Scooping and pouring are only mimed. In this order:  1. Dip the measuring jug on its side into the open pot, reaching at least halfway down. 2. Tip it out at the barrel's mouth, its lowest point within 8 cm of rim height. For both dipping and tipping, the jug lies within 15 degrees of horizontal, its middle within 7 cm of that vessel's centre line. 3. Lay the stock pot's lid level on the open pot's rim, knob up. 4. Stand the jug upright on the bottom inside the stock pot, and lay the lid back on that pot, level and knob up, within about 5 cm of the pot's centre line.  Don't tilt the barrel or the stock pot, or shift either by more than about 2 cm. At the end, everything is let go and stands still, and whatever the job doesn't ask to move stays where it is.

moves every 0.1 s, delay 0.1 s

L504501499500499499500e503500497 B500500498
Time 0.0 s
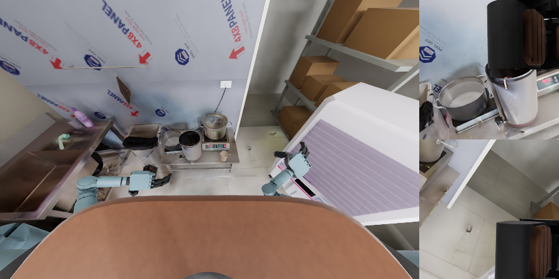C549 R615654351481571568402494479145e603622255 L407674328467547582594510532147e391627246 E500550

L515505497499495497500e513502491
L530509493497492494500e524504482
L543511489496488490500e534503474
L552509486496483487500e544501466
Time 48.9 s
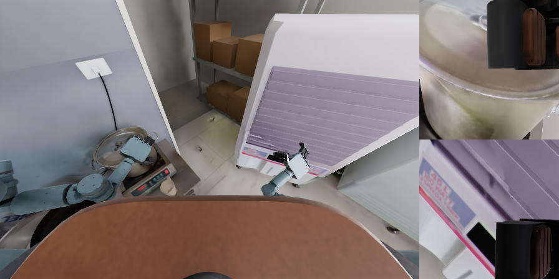C550 R609655352480571568402493479145e597622256 L392637350442581502479483596124e343584273 E500550

L450467528501483489500
L448470527500484490500
L454474523500486492500
L462478519500487494500
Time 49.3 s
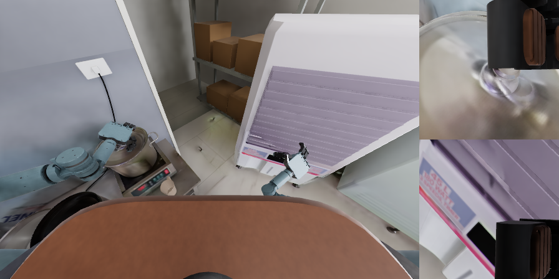C550 R609655352480571568402493479145e597622256 L371625361456589489455489588124e338574273 E500550

L474485513500491495500
L483490509500495497500
L491495504
L497498501
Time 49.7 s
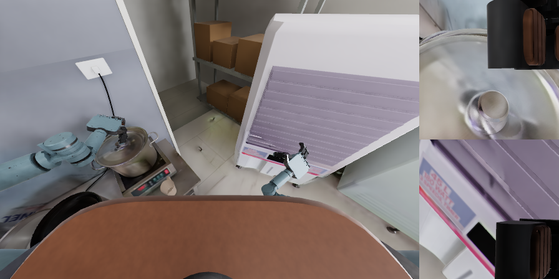C550 R609655352480571568402493479145e597622256 L364620365462591485446492584124e336570273 E500550

hold
hold
L496505500500497497460
L492509500499495495460
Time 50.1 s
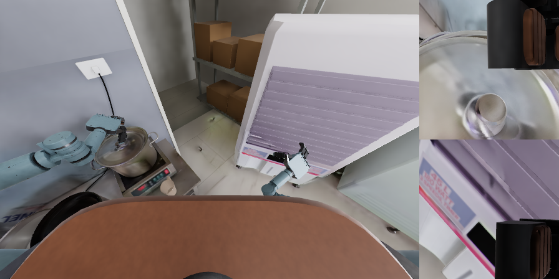C550 R609655352480571568402493479145e597622256 L363621366464592484445492583091e336570272 E500550

L488517499498493492482
L484523500498491489488
L482526500497491489500
L483528500497491490500
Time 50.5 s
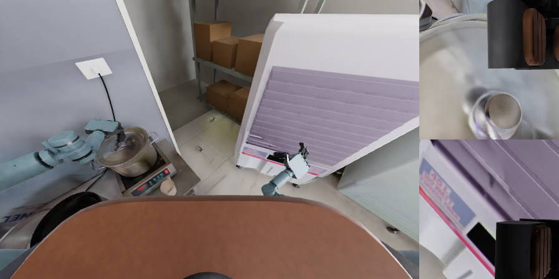C550 R609655352480571568402493479145e597622256 L358628366478595478436503577069e337571272 E500550

L489525499498494494500
L494521499499497497500
L497516500
L498512499
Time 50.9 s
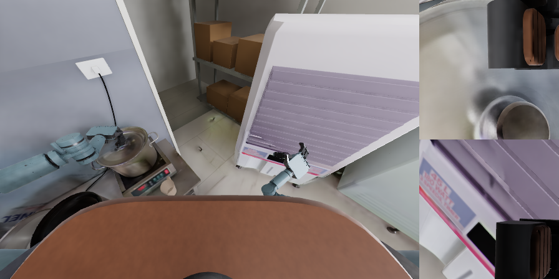C550 R609655352480571568402493479145e597622256 L354639365488596474431511571069e338574272 E500550

L499508499
L500505500
L500502500
hold
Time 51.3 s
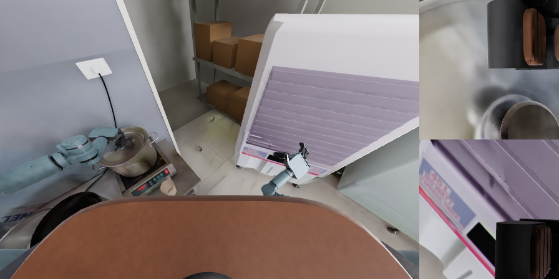C550 R609655352480571568402493479145e597622256 L354641366488596475431510571069e338576272 E500550

hold
hold
L499501500500499500460
L500500500500500500460
L500500500500500500469
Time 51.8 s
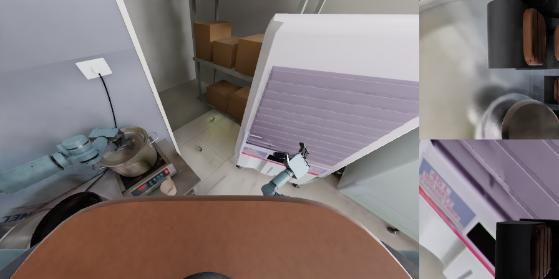C550 R609655352480571568402493479145e597622256 L354641366488596474431510571032e338576272 E500550

L500500500500500500470
L500500500500500500475
L499500500500500500476
L500500500500500500476
L500496500
L500492500
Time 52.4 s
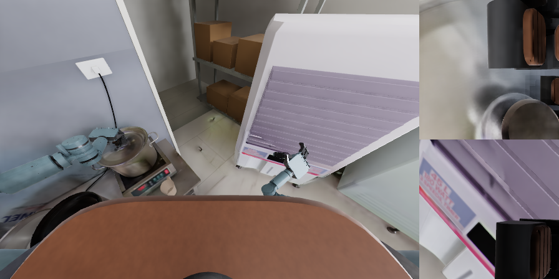C550 R609655352480571568402493479145e597622256 L354641365488596474430511571031e338575272 E500550

L496486498
L492482496500498500490
L482481491500495500490
L474481486500494500490
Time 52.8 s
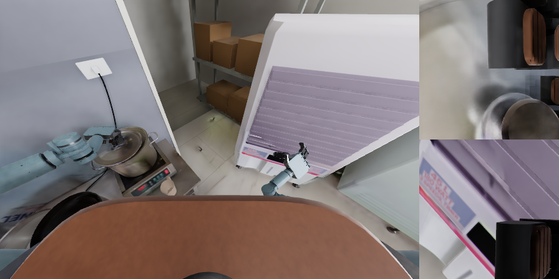C550 R609655351481571568402493479145e597622256 L350635363490596473428512569031e335571269 E500550

L463485480500492500490
L455490475500490500490
L451493472500490501490
L450494471500489500490
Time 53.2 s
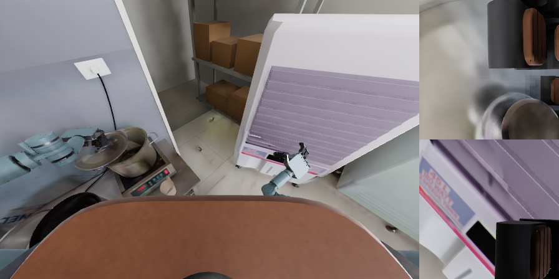C550 R609655352480571568402493479145e597622256 L332630353493596472419511558031e330564261 E500550

L450496470500490500490
L452498470500491501490
L453502467500492501490
L455505465500494501490
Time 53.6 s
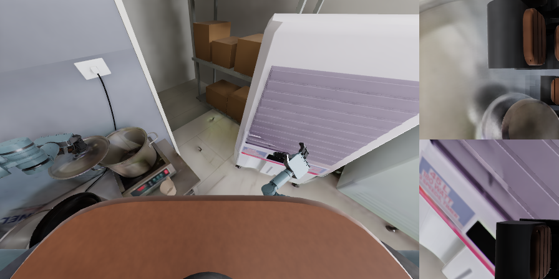C550 R609655352480571568402493479145e597622256 L312629340498596472412511547031e327556250 E500550

L456509462499497501490
L458512461499498500490
L458513459
L458513460
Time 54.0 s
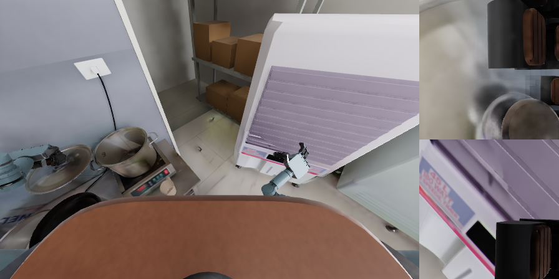C550 R609655352480571568402493479145e597622256 L296633326499596473411512543031e326550241 E500550

L459514459499499501490
L460515458
L466518457498499502490
L473520455498499502490
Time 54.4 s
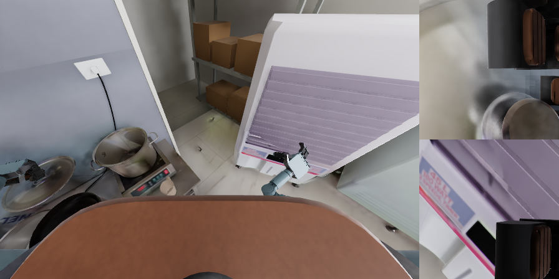C550 R609655352480571568402493479145e597622256 L277639307499596473410511542031e326547238 E500550

L482523453
L488527451
L494529450
L498531449
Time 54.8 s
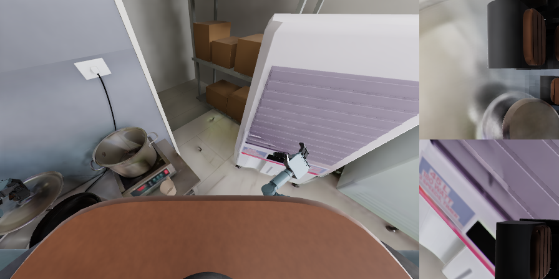C550 R609655352480571568402493479145e597622256 L271650287499596474409510541030e326552242 E500550

L500532449
L500531448
L500531453
L500532458
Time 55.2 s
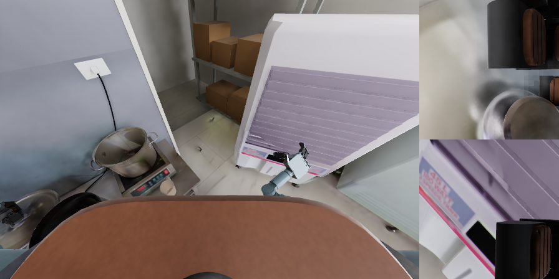C550 R609655352480571568402493479145e597622256 L270661269498596473410510542028e327565245 E500550

L500531467
L501528476
L501523486
L501519494
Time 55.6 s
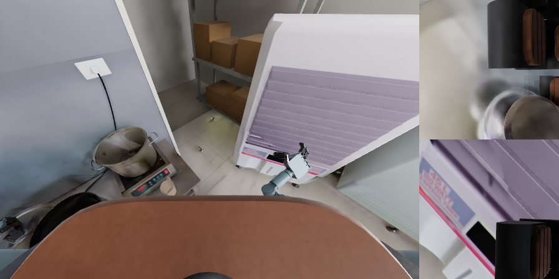C550 R609655352480571568403493479145e597622256 L270674256498596472410511542027e331582242 E500550

L500513498
L500508499
L500504500
L500503500
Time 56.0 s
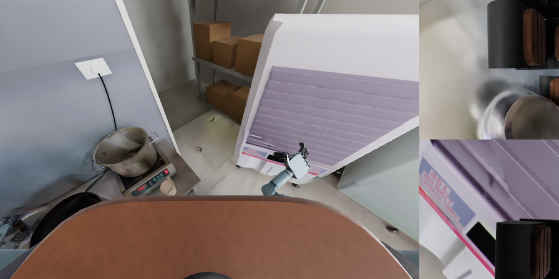C550 R609655352480571568402493479145e597622256 L270678256498596472410511542027e334587240 E500550

hold
hold
hold
hold
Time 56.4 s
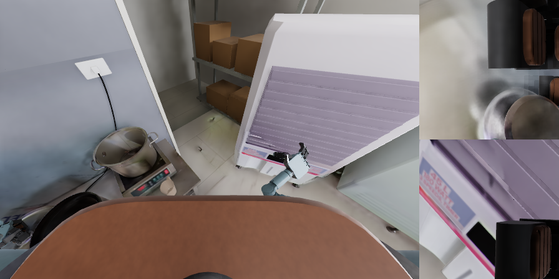C550 R609655352480571568402493479145e597622256 L270678256498596472410510542027e334587240 E500550

L500494500500500500540
L500489500500500500540
L502480501500500500540
L504472503500500499540
L509462509501502499540
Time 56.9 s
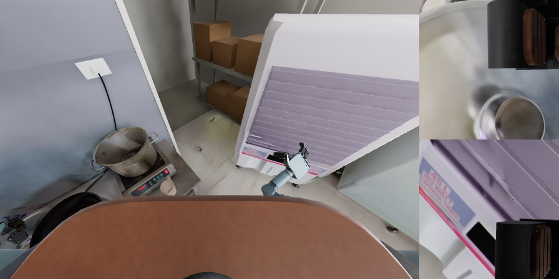C550 R609655352480571568402493479145e597622256 L271672256498596472410511542075e331580242 E500550

L515456513501504499540
L523454519502506498540
L529452525503507497526
L532454527503508497509
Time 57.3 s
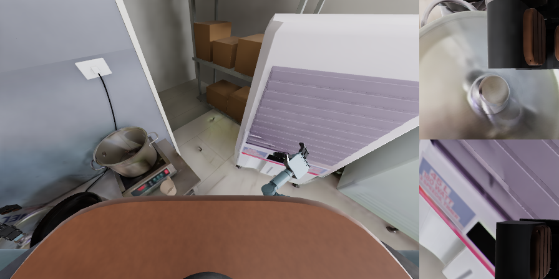C550 R609655352480571568402493479145e597622256 L281651264499597474414512550140e326556243 E500550

L534455528504508497500
L539462528505509496500
L544469527506510496500
L549480524506511496500
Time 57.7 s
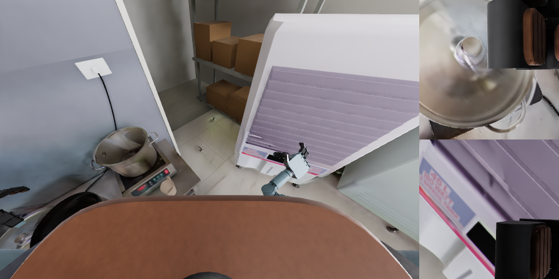C550 R609655352480571568402493479145e597622256 L299635275501598480424514563141e328538240 E500550

L554489523507511495500
L557494522507512494500
L560497522507513494500
L560498522508512494500
